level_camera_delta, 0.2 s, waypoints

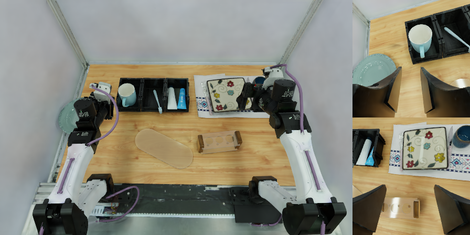R 277 676 479, -18 50 85, 98 17 12, 84. L -289 728 500, 10 32 94, 97 19 -16, 34. Camera 947, -1 86 51, 100 1 0

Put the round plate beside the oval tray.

R484523495482513519500 L473528515501491528499
